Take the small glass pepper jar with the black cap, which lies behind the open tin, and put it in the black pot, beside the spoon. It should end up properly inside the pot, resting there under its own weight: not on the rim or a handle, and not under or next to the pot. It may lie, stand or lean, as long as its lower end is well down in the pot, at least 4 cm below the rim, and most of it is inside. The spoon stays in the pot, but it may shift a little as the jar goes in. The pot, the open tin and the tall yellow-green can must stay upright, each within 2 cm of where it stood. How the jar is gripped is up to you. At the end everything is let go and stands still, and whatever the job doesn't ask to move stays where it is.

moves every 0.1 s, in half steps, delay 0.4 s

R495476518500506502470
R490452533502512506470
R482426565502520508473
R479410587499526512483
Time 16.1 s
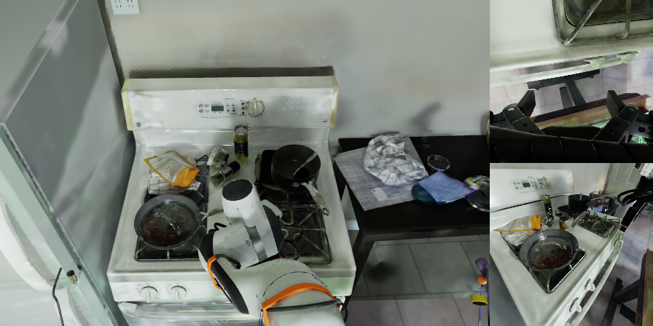C546 R511753396518598504598483492088e532649285

R476418595497528514493
R474434597495526514500
R472452593493524514500
R472464593493524512500
R470470592493524512500
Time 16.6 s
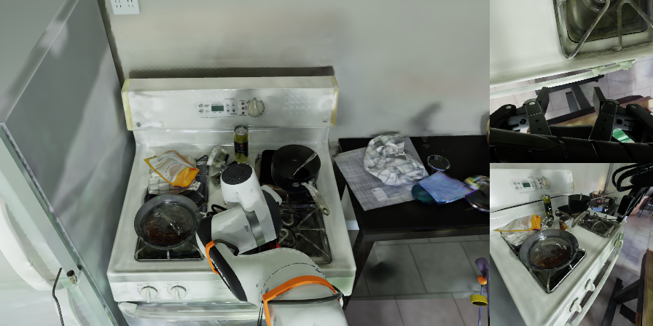C546 R508741407514599508598487483059e532648290

R470472594493524512500
R470476594493524512500
R470480596493524512500
R468484596493524512500
R468488598495522512500
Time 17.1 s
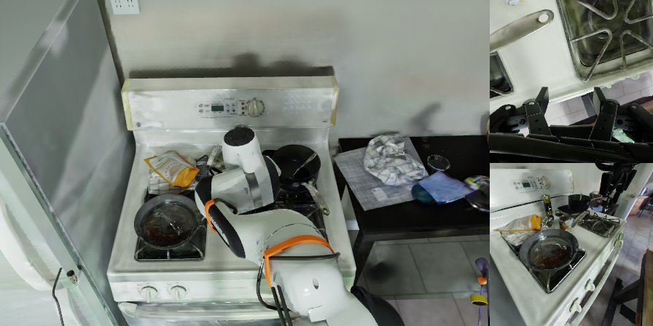C546 R505734422509599508596493472059e531646304

R468492598495522512500
R468494598495522510500
R470498598495522510500
R470502600495522510500
R472506601495522510500
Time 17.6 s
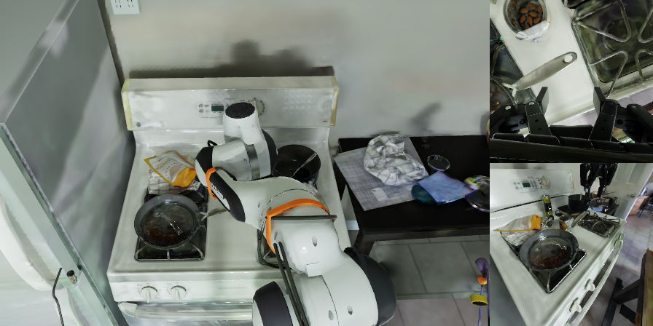C546 R500730440504600508592500461059e531647321

R482506573494516506500
R482510573494516506500
R481512577496518504500
R477514587498520506500
R476522593498520506500
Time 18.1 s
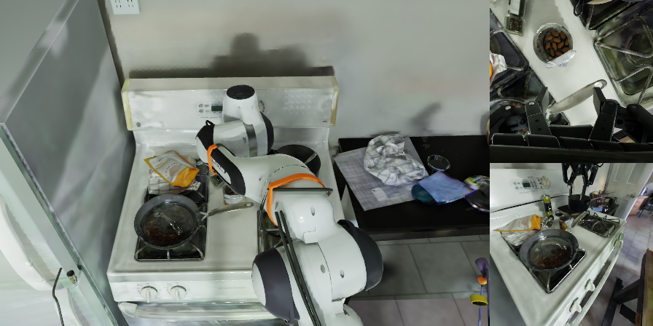C546 R494731457497600509586507450059e531651337

R474528597498520506500
R474534597498522504500
R474540597498522504500
R476544593496520504500
R481546585496518504500
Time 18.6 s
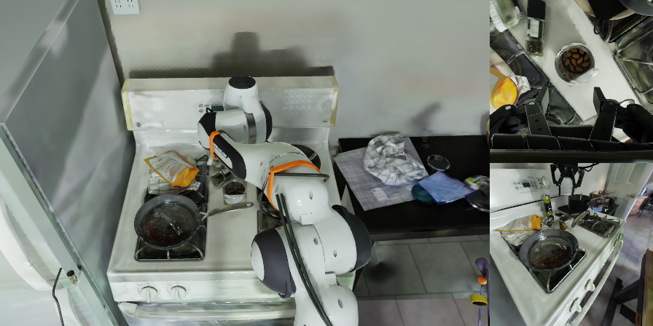C546 R490733472492599510580512442059e530658351

R488536567496514502500
R493534556498510498500
R495530544498506496500
R496526536496504496500
R498524530496504494500
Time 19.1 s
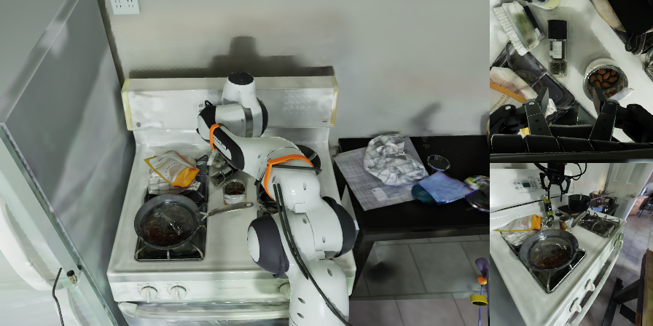C546 R485741489487599511572517433059e528671366

R501520524496504494500
R503518520498504494500
R503518514498504494500
R505516512496504494500
R505516510496504494500
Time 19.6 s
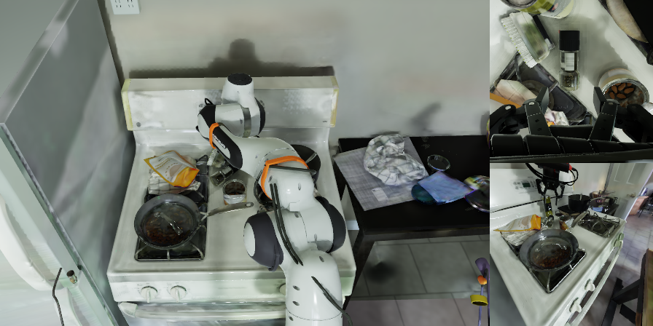C546 R483746495487599511571517432059e527679373

R505516510496504494500
R506512506498504494500
R508508502498504494500
R508504498498502494500
R508502498498502494500
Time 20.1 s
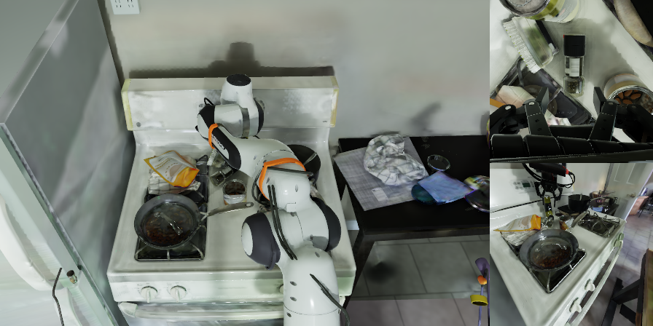C546 R483749499487598511571517432059e525683376

R508502498498502494500
R506502496496502494500
R504502496
hold
hold
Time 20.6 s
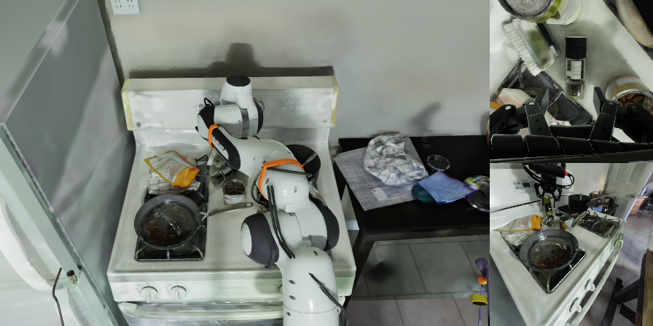C546 R483750499488599511571517432059e525685377

hold
hold
hold
hold
hold
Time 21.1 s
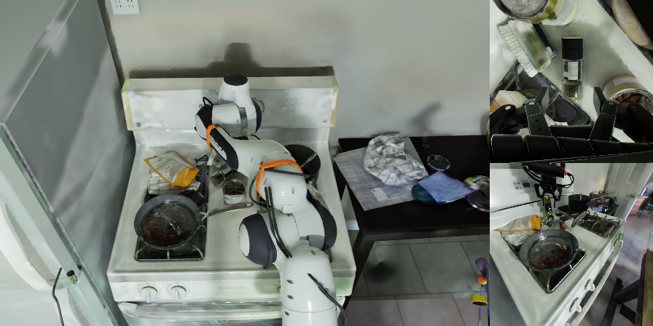C546 R483750499490599510571514431059e524686377

R506516502500500504500
R514530505500498508500
R508554506497498512500
R500574508497496518500
R485584509499494520500
R477580509501494520500
R474562506501494518500
R474546504503496516500
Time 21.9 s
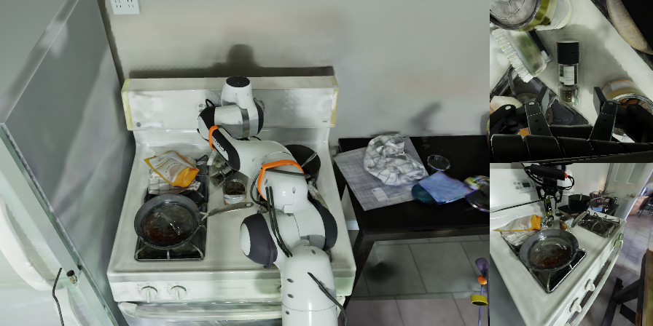C546 R486755499489599508570513430059e525688378

R476534503503496514500
R478526503503496512500
R480522501503496512500
R482520501503496512500
R482518501503496512500
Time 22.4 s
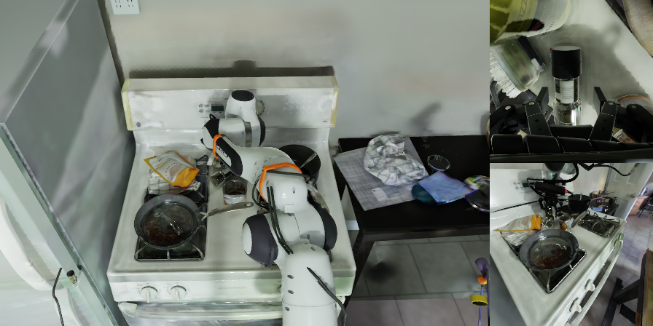C546 R484768501485599507570515430059e525692381

R482516501503496510500
R482516501503496510500
R484512501503496510500
R484510501503496510500
R484508501503496510500
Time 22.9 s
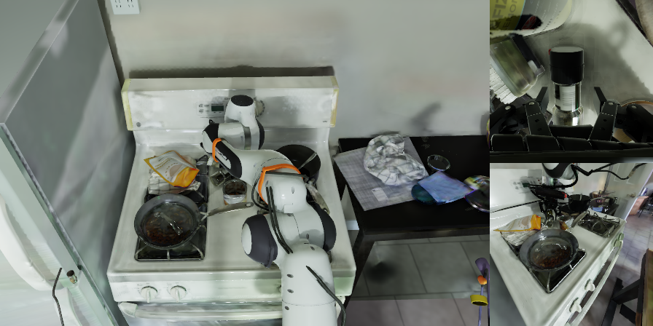C546 R483772501485599507570515430059e525694381

R484506501503496510500
R484504501503496510500
R484502501503496510500
R484500501503496510500
R484500501503496510500
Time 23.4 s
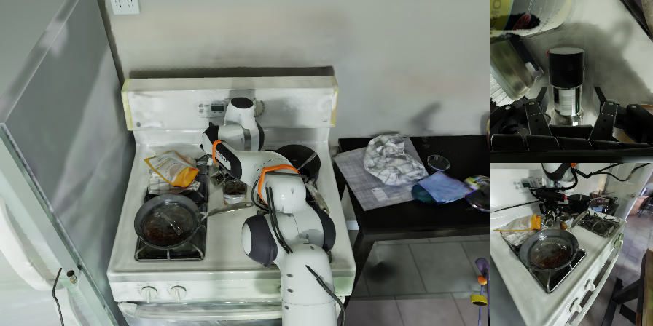C546 R483774501485599506570515431059e525694382

R488500499502498508460
R496500498502498506460
R500498496500500504460
R502496496500500502460
R502494494498500500460
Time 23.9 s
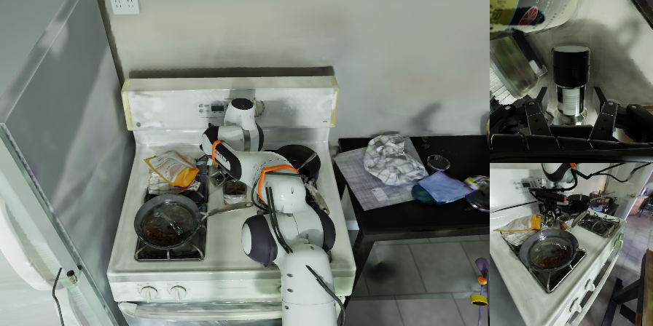C546 R481775501482598507571518432058e525694382

R502496494498500500460
R500496494498500498460
R500496496
R502496496
R502496496
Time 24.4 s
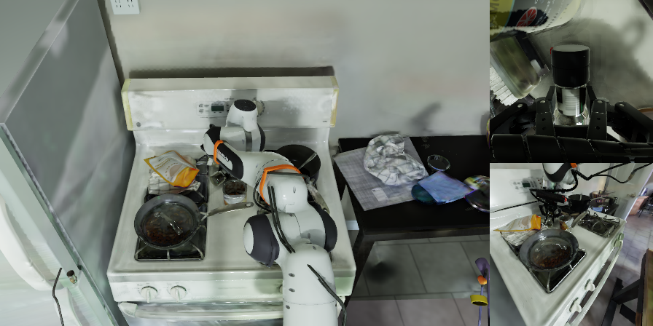C546 R481775502480598508570520432041e526694382

R502496496
R502496498
R502498498
hold
hold
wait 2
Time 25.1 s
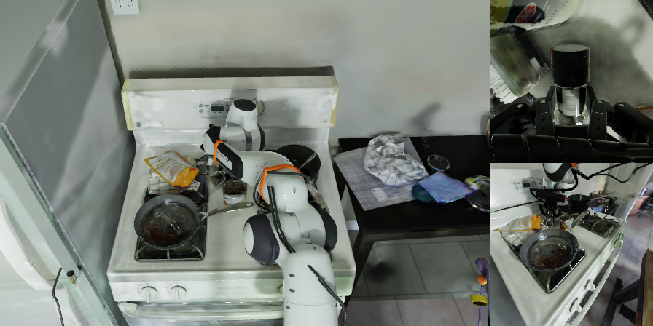C546 R481775501480598507571520432041e526694382

hold
R502490502
R502480500
R504456498
R506438496
R512412495
R516394493
R528376494506504496490
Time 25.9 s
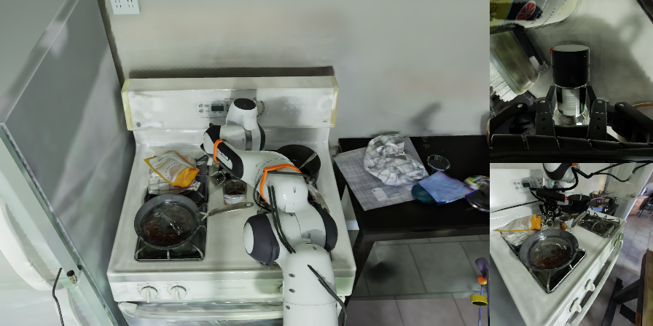C546 R481773501480598507571519432041e526693381

R538368494512508493490
R554368493519510487490
R571374488519510483490
R591390485521510479490
R607402484521510477490
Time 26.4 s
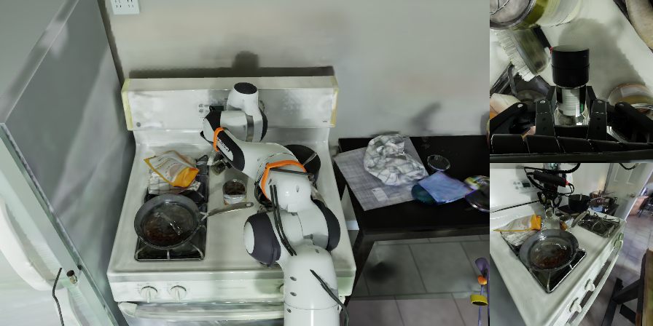C546 R483756500482598509571520433041e527687378

R611428487521510479490
R607448490521510481490
R599464492521508483490
R597480492521506483490
R597486492521504483490
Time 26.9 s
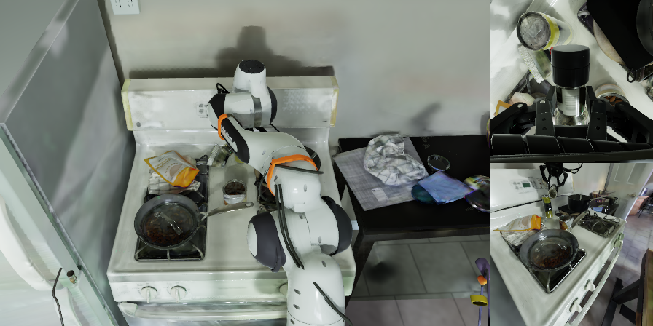C546 R496731500491597521570521432041e529674369

R595490492521504483490
R597498492521502483490
R595506492521502483490
R587512491519500483490
R565512492515498487490
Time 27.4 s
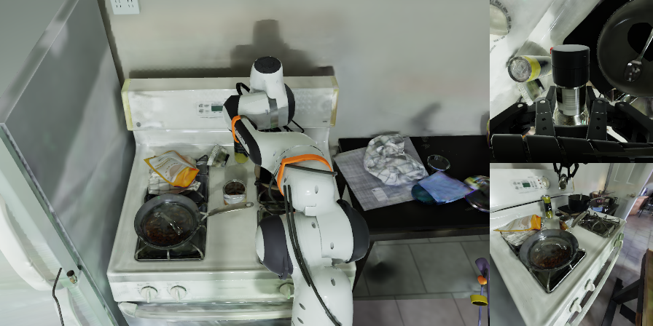C546 R517723498502595532567522429041e533664359

R548516495513496491490
R538516498510496493490
R534516500510494493490
R530514502510494493490
R524512503508494492490
